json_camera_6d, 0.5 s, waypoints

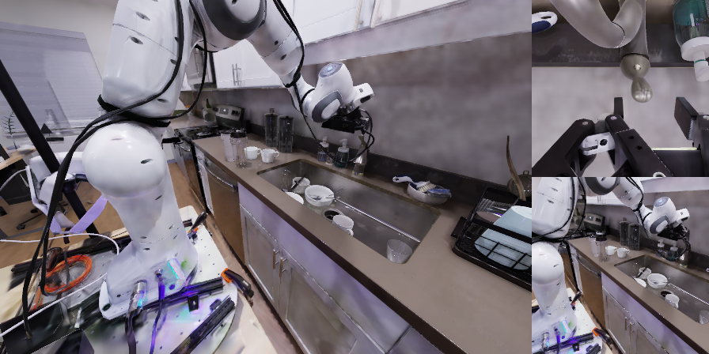R 417 -212 754, 63 37 69, -58 -36 73, 51. Camera 412, -1 -89 -45
{"arm": {"position": [0.417, -0.212, 0.754], "rotation": [-0.516, 0.856, 0.010, -0.584, -0.360, 0.727], "gripper": 0.051}}

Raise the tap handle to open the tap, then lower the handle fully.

{"arm": {"position": [0.449, -0.200, 0.786], "rotation": [-0.518, 0.855, 0.007, -0.589, -0.363, 0.722], "gripper": 0.052}}
